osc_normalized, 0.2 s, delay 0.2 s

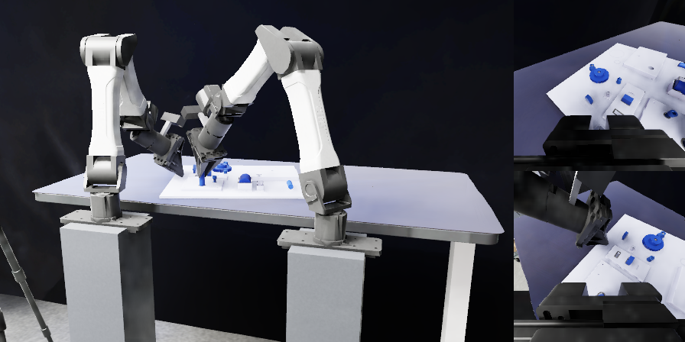R 288 132 50, 42 57 -71, 80 -60 0, 13. L 393 248 18, 69 -46 -55, -57 -82 -3, 1. Camera -881 -338 343, 94 25 -22, 26 -97 0

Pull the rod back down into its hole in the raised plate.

[0.045, -0.035, 0.146, -0.005, 0.006, -0.027, 1.00, 0.000, 0.000, 0.000, 0.000, 0.000, 0.000, 0.97]
